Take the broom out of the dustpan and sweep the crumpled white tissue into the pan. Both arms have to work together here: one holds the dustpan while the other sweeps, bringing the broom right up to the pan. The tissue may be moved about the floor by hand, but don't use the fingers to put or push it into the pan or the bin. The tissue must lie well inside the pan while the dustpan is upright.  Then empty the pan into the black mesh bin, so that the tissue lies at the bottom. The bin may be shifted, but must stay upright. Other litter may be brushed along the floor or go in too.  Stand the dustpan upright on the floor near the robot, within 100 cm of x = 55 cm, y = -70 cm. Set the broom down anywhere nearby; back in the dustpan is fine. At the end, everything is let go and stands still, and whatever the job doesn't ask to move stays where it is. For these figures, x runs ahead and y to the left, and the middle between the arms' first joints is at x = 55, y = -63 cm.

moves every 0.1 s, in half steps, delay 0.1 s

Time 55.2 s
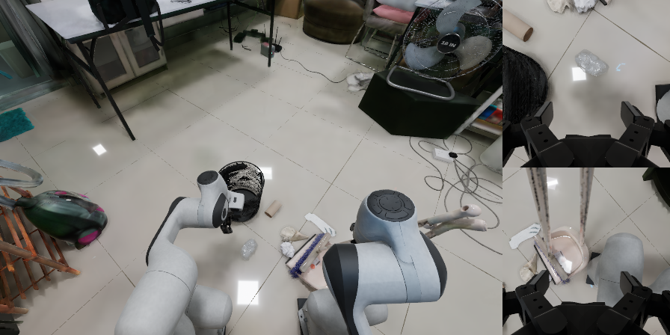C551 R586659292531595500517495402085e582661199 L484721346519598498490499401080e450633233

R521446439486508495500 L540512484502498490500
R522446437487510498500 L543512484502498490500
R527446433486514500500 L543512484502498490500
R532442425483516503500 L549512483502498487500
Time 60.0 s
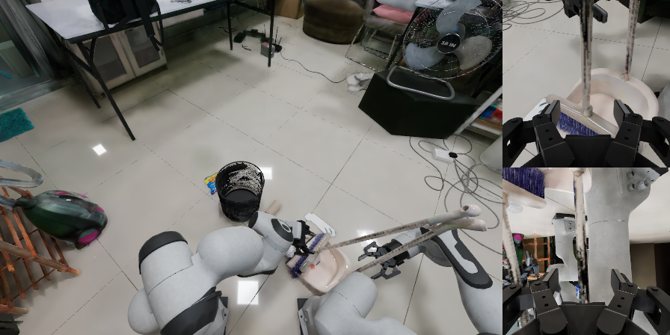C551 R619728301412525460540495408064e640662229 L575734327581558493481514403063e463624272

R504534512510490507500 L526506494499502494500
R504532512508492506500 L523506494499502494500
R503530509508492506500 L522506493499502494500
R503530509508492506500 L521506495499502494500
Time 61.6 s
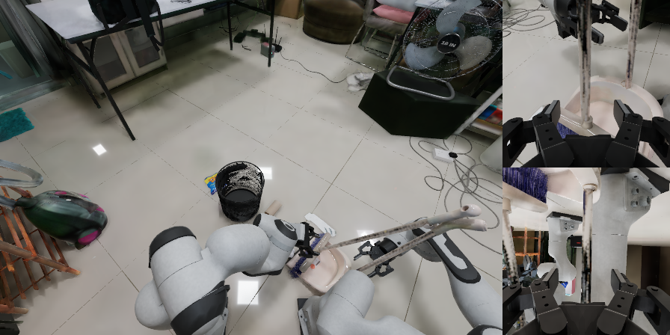C551 R619735304414522455547503412064e647670233 L580735326583554492481514403063e467624274

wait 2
R487518491500500500494 L516510499500500500493
R473538483500500500494 L536520498500500500493
R460554477500500500487 L548528497500500500485
R453558477500500500490 L553534498499500502490
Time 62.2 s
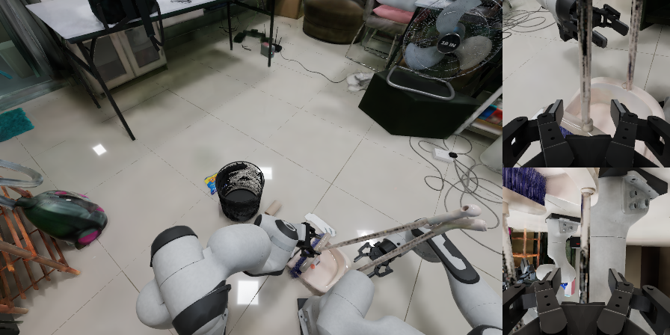C551 R619738303414523454547502412056e647670233 L582735326584553492481515403055e469624275

R452552479502502501494 L548536501501500503493
R455542484 L538532505
R463534487 L531528507
R468524487502504501490 L523522509502498504492
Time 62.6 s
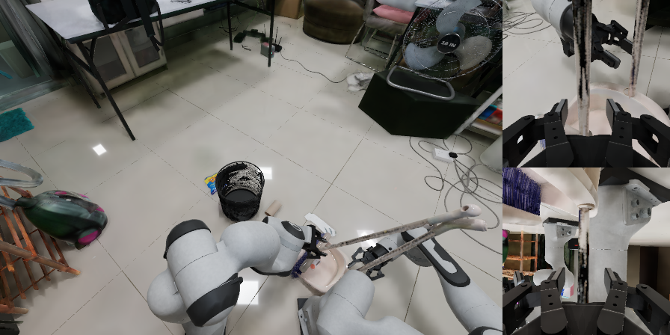C551 R614745300414522454548502412048e648673232 L589739325585552490480514403046e474626279

R470518487503504499490 L519520508504496505492
R470514487503504499494 L515518506504496505494
R470514487 L514516505503498507500
R470514487 L513516502501498506500
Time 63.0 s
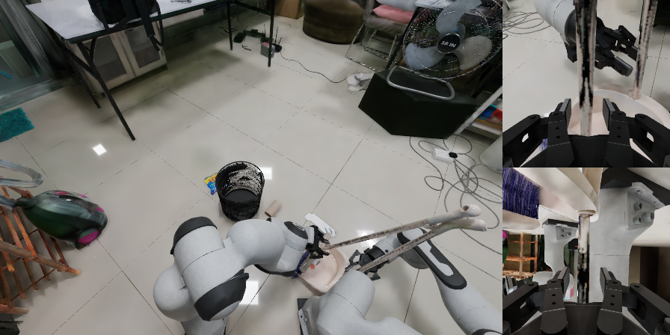C551 R611748298414522454548502412038e647674230 L592741325585552491481514403038e478627282

R472512488 L512516504
R477510491 L508514506
R480506494 L504512505504498505500
R483504496500502500462 L501508506504498505462
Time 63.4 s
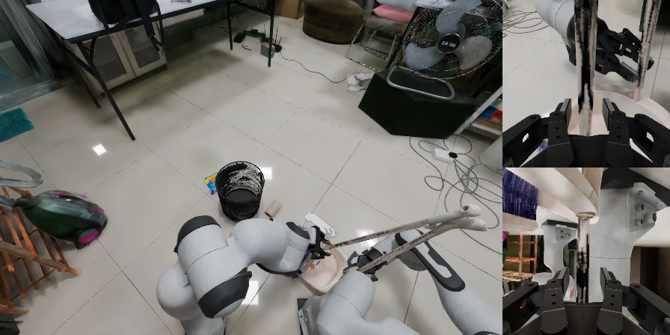C551 R609749297414522454548502412038e647674229 L593742325585552490481513403038e479628283

R485504497500502500462 L499508504504498505462
R487504498500502500466 L499506504504498505466
R487504498501502498475 L498506503504498505474
R488502496500502500485 L499506502502498504483
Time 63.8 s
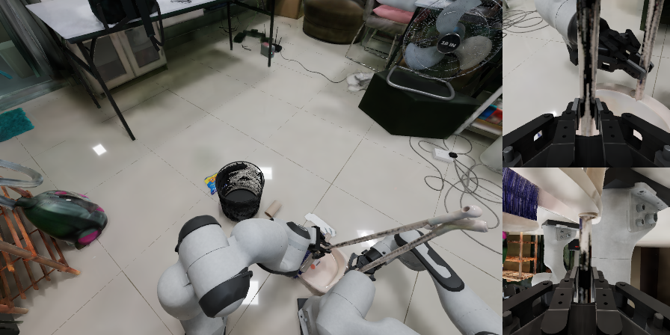C551 R609749298414522454548502412015e647674229 L594742325584553491481514403016e480628283

R488502496500502500485 L499506502502498504485
R488502496500502500485 L498506503501500503485
R490502498 L498506503501500503485
R490502498 L497506505
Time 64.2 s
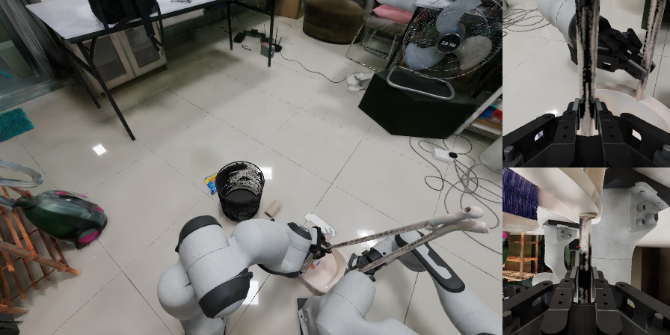C551 R609749297414522455547503412015e646674228 L594742325584554492481514403015e480628283

R491502499 L497506505
R491502499 L497506505
R491502499 L497506505
R491502499 L497506505
R491502499 L498506503
R491502499 L498506503
R491502499 L498506503
R491502499 L496506502
R491502499 L496506502
R491502499 L496506502
R491502499 L496504502
R491502499 L496504502
R491502499 L496504502
R491502499 L496504502
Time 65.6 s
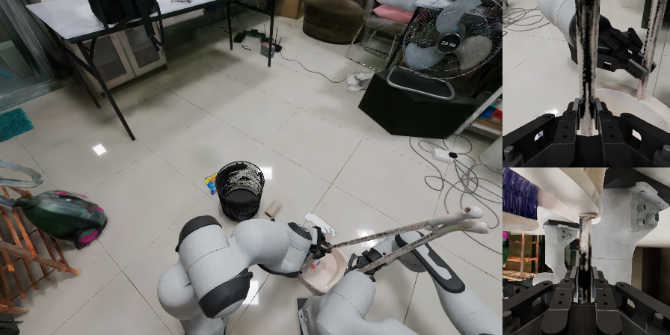C551 R609749297414522455547503412015e646674228 L594742325584554492481515403015e480628283

R491502499 L496504502
R491502499 L496504502
R491502499 L489490509497500498490
R491502499 L480476518493500495490
R491502499 L468452532490500490490
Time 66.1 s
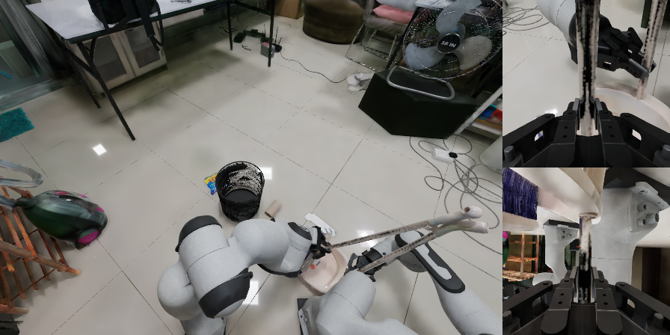C551 R608749297414522455547503412015e646674228 L594742326583554491481514403015e479628283

R491502499 L455430540486498485490
R494502498 L458424532485498483490
R496502499 L450410526486498481490
L451396517488500479490
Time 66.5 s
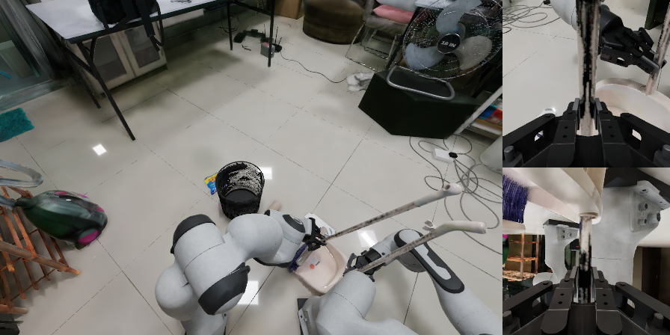C551 R607749297414522455547503412015e646674228 L588740334584554491482511402015e477627283

L453384509486500478490
R503500502 L442384506489496478490
R502500504498500496490 L433388505490494479490
R501498506 L427398503492492480490
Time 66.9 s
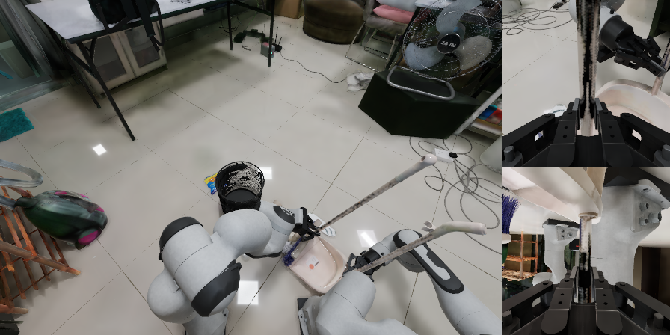C551 R607749297414522454547503412015e646674228 L579733343586551493487508401015e470625281

R501498506 L420410500494488481490
R501498506 L415420500495486482490
R501498506 L416428495494484484490
R501498506 L413434496496482485490
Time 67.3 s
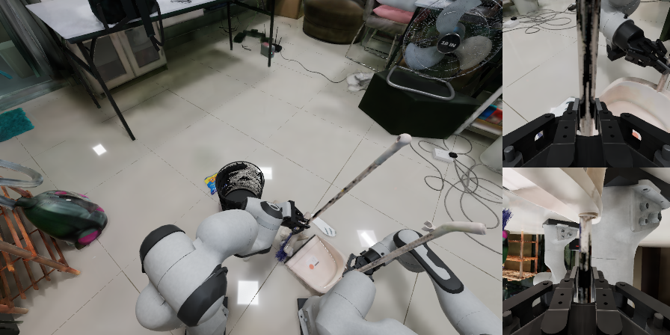C551 R607749297414522454547503412015e646674228 L569729349587550500496507400015e464624277

R501498506 L415436497497482486490
R501498506 L419438497500482486490
R502498504 L441440491500486486490
R502498504 L451442486500488486490
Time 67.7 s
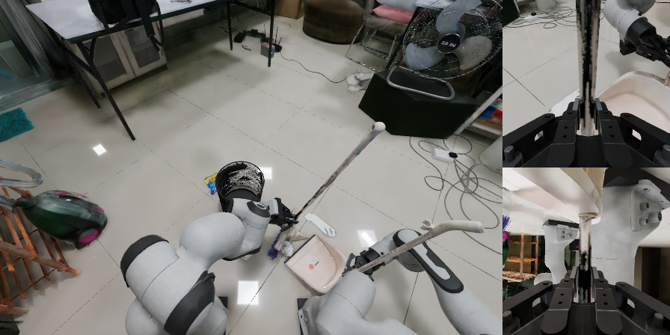C551 R607749297414523454547502412015e646674228 L556728354586550509506507400015e458623272

R503498502 L461444485500490486490
R503498502 L466446486500492486490
L470446487500492486490
L476446486500494486490
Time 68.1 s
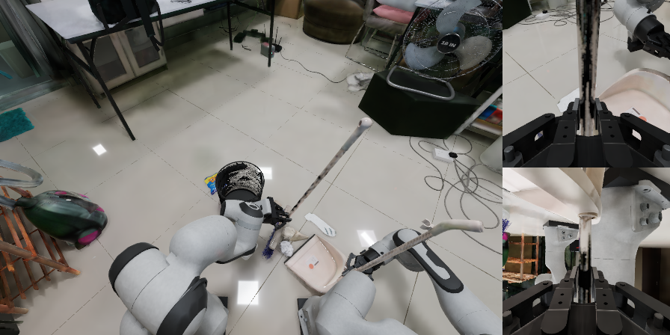C551 R606749298414523455547502412015e646674228 L549727356586550514512507401015e454623268

L483448483500494486490
L486448481500496486490
L489448480500496486490
L489448480500496486490
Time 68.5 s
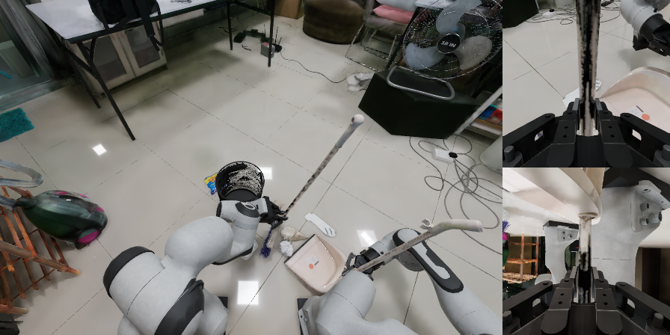C551 R606749298414523454547502412015e646674228 L545727358585550517516507402015e453624267

L489448480502496487490
L495448479502498487490
L499448477500500486490
L504448476501502484490
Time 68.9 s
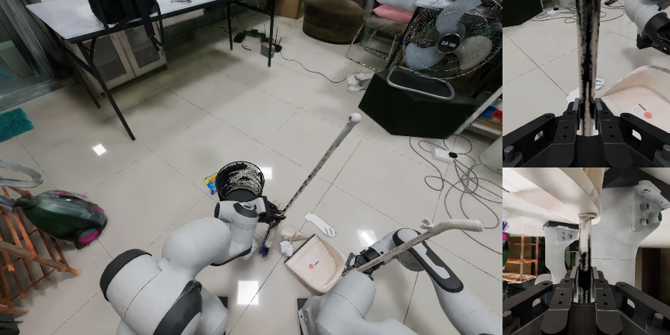C551 R607749298414523454547502412015e646673228 L542727359584550520518507402015e452624265

L505450475500502486490
L507452473500502486490
L507452473500502486490
L508452474502504487490
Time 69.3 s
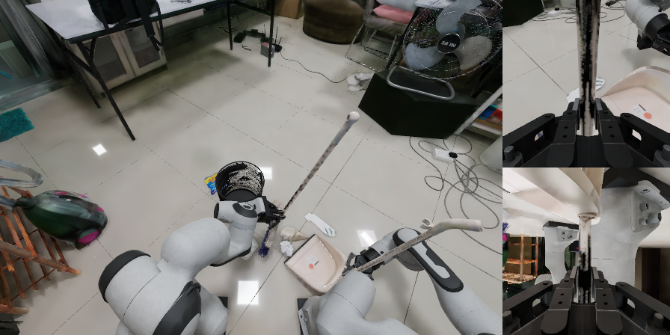C551 R607749298414523454547501412015e646673229 L542726358585550520519506402015e451624264

L509454480504504488490
L508462488504502491490
L505474496503500492490
L503488499
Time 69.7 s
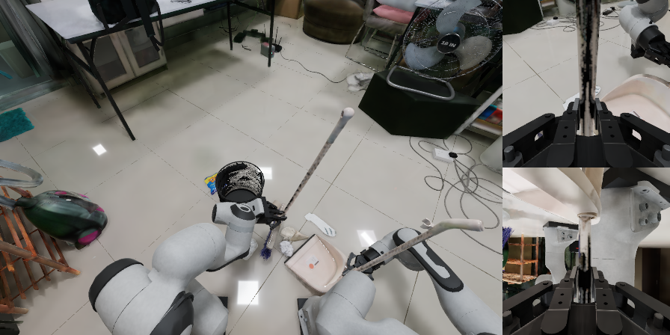C551 R607749298414524454547501412015e646673229 L543721355587546519518506402015e448624261

hold
L501504506
L503506507
L503504507
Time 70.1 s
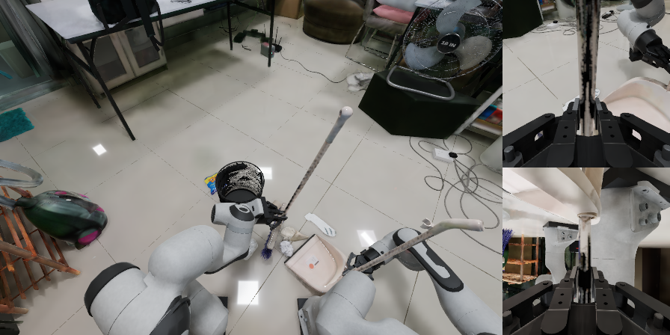C551 R607749298414524454547501412015e646673229 L543720355588544519518507402015e447625259

L503504507
L503506507
L503506507
L503504507
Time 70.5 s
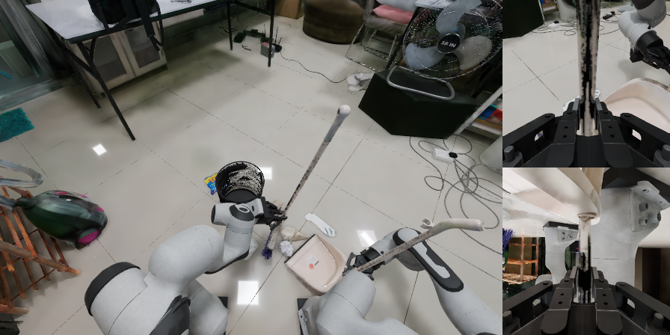C551 R607749298414524454547501412015e646673229 L543720355588544519519506402015e447625259

L503502507
L503498507
L503496507
L502496504
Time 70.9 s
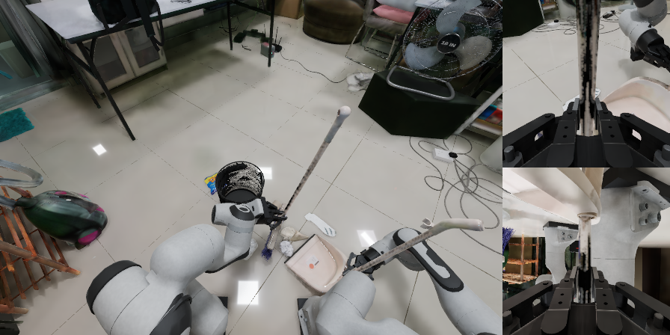C551 R607749298414523454547501412015e646673229 L543721355588544519519506402015e448624260

hold
hold
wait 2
L501530498
L501560498
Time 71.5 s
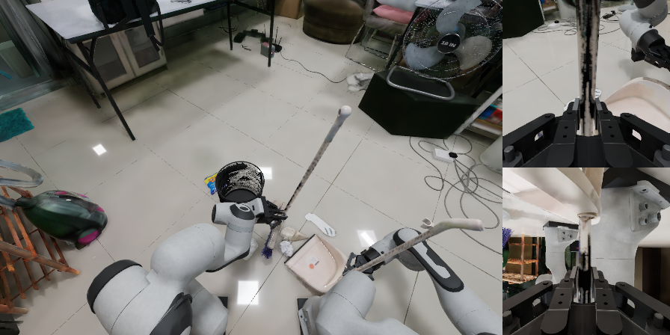C551 R607749298414523454547501412015e646673229 L543720356588544520519507402015e449624262

L499568497
L498586496
L497596498
L497580498
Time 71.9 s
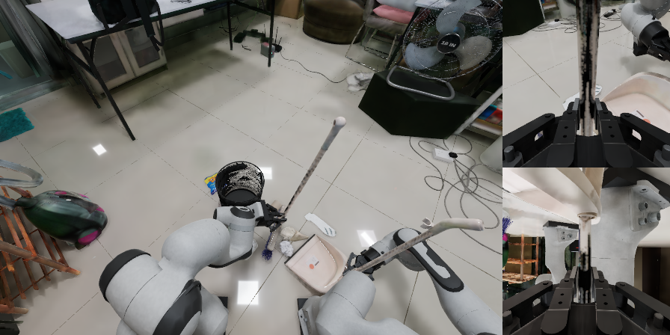C551 R607749298414523454547501412015e646673229 L543729356588544520519507402015e453624267

L498568496
L501554496
L532532503499506502490
L562518509500510500490
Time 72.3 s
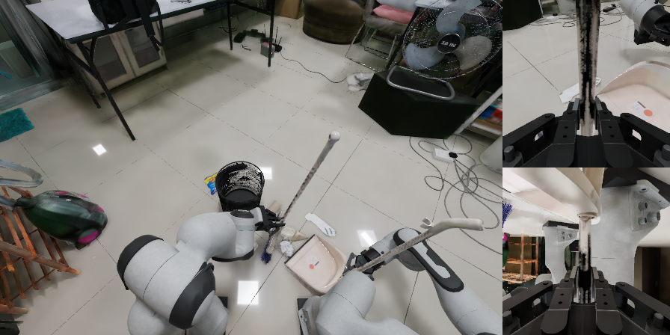C551 R607749298414523454547501412015e646673229 L543739355588544519518507402015e458624274

L570508512500512500490
L585508493498518499490
L590510472497522501490
L570510469496518499490
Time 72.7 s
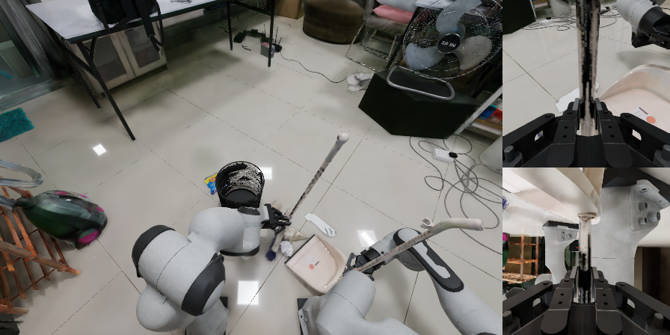C551 R607749298414523454547501412015e646673229 L554739356590542514511507401015e464624280

L573510461494520501490
L577508456494522498490
L563506461494518501490
L567504452493524500490
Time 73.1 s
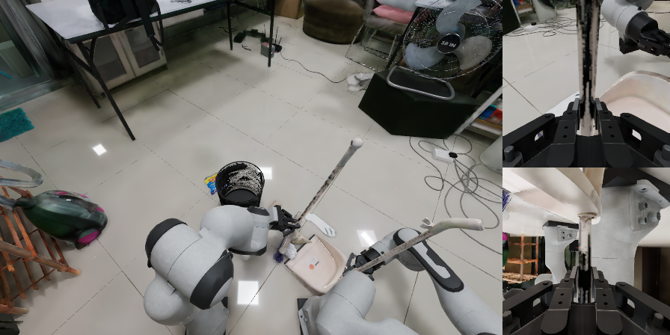C551 R607749298414523454547501412015e646673229 L563739352591541506504507400015e468625283

L570500444491528499490
L569496439490532498490
L571498433490532500490
L572500428489532502490
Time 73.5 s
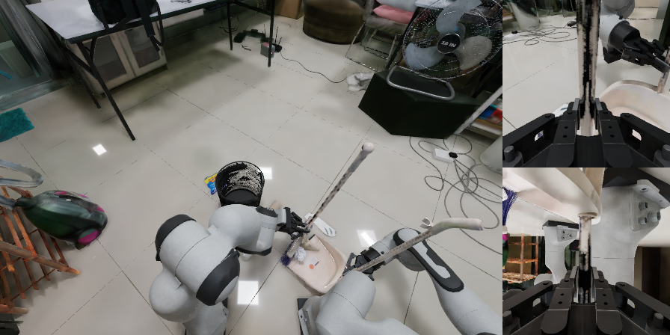C551 R607749298414523454547501412015e646673229 L573738346592538495492506401015e471626286

L570502424491532503490
L569504419492528504490
L566508415492522504490
L546510430494516505490
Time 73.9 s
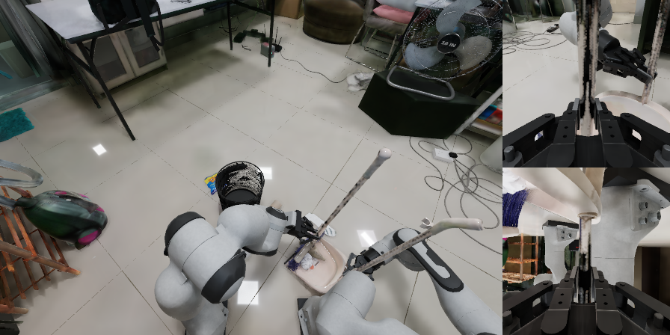C551 R607749298414523454547501412015e646673229 L584737337592536483479505402015e475627287

L527512451493510507490
L509514472493506507490
L486496503493502507490
L468476522494502508490
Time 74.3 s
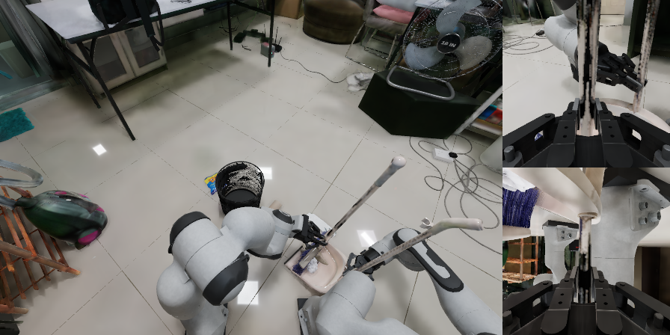C551 R607749298414523454547501412015e646673229 L589736331591536478474505403015e476628287

L444444546494500508490
L424412564495500507490
L409384568497494508490
L402370561499490509490
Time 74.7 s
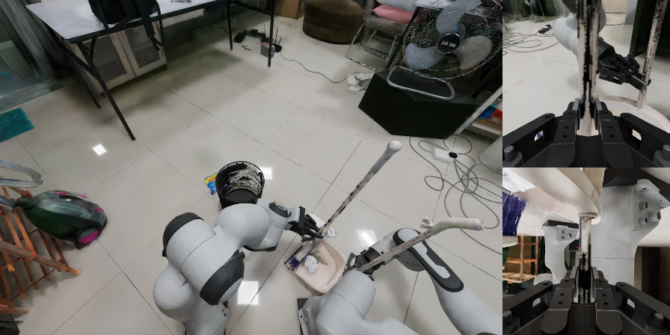C551 R607749298414523454547501412015e646673229 L581728342590538479476504403015e471626284

L400364545502486511490
L399364530503484514490
L398370521504482515490
L393376521505478518490
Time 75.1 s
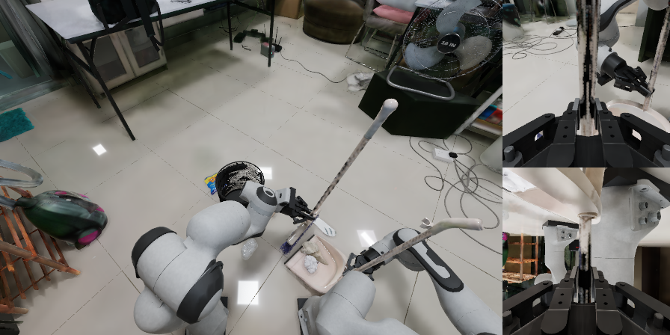C551 R607749298414523454547501412015e646673229 L569707353590540486482506402015e459624274

L392380525506476519490
L390382528506474519490
L392382532507474517490
L394382536507472517490e460520399
